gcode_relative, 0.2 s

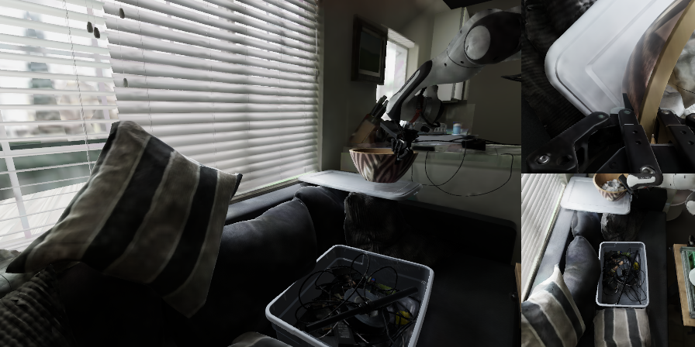R 533 -569 189, 32 -23 -92, 68 -62 39, 16. Camera 211 690 392, 66 -72 -21, -74 -67 -3

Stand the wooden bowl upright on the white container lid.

G91 G1 X0.9 Y1.3 Z-7.0 A0.0 B0.0 C0.0 S0.0
